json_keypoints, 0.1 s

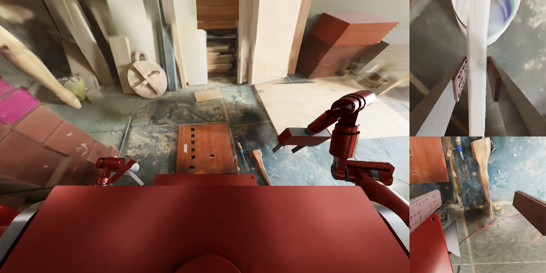R 372 -410 385, 0 1 -100, -1 -100 -1, 94. L 330 526 125, 12 16 -98, 81 -58 0, 24. Base. Camera 115 2 928, 53 0 -85, 0 -100 0
{"right": {"points": [372.2, -411.0, 505.2, 372.9, -353.2, 385.5, 371.5, -467.1, 384.8]}, "left": {"points": [315.5, 505.8, 242.3, 348.2, 512.8, 125.0, 312.4, 538.4, 124.8]}, "base": [0.0, 0.0, 0.000]}

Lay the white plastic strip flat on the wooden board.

{"right": {"points": [372.2, -411.0, 505.1, 372.9, -353.1, 385.6, 371.5, -467.1, 384.7]}, "left": {"points": [315.3, 505.4, 251.4, 338.4, 519.3, 134.0, 322.1, 530.9, 133.9]}, "base": [0.0, 0.0, -0.001]}
